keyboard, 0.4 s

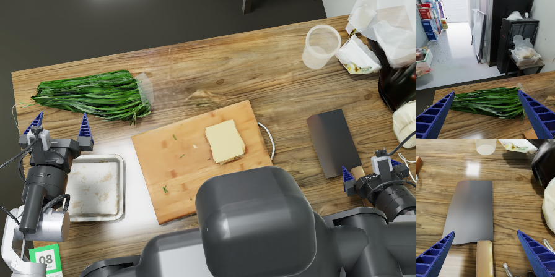R 416 1375 250, -23 65 73, 95 -1 31, 103. L -348 1198 332, 6 26 96, 100 -4 -5, 103. Camera 1444, 0 97 22, 100 0 0

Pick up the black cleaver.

R> f3 s13 k1
